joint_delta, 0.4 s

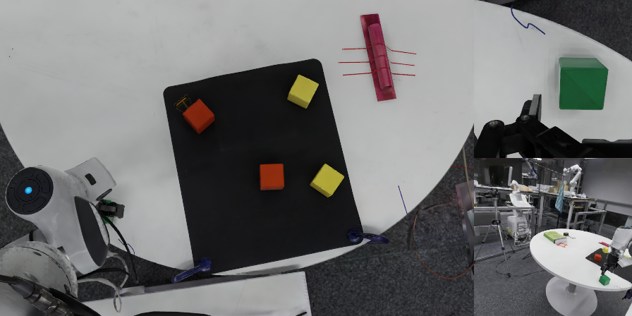R joints -1 3 18 -163 -3 166 35, 344 111 78, 0 0 -100, 27 96 0, 86. Camera 216 -175 1153, 18 -2 -98, -13 -99 -1

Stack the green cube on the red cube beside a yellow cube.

R549609413526345578615500
